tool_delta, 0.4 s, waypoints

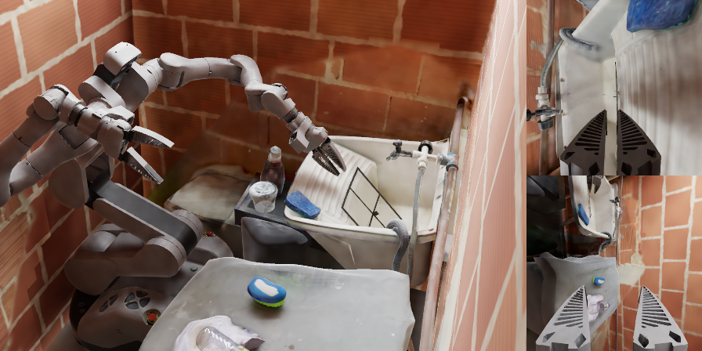R -256 796 1221, 87 35 -34, 32 -94 -15, 119. L 261 1077 1608, 68 68 -27, -64 73 25, 24. Camera 1088, 0 56 83, 100 0 0

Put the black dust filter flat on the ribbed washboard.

L505506532492499499507
